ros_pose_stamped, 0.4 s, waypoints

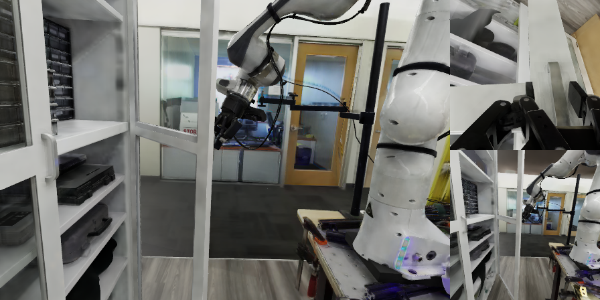R 446 -208 205, 41 32 -85, -62 78 0, 43. Camera 383 568 346, 3 -98 -20, -100 -4 5
pose: {position: {x: 0.4460, y: -0.2085, z: 0.2050}, orientation: {x: -0.318, y: 0.908, z: 0.088, w: 0.258}}
gripper: {position: 0.0428}

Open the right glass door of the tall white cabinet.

pose: {position: {x: 0.4126, y: -0.2202, z: 0.2177}, orientation: {x: -0.321, y: 0.906, z: 0.093, w: 0.258}}
gripper: {position: 0.0713}
